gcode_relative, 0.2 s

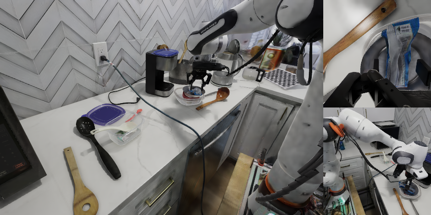R 480 -319 86, 0 0 -100, 81 59 0, 59. Camera 157 495 478, 48 -70 -53, -80 -59 5

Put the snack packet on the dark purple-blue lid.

G91 G1 X-0.1 Y-0.1 Z-5.9 A0.0 B0.0 C0.0 S58.7
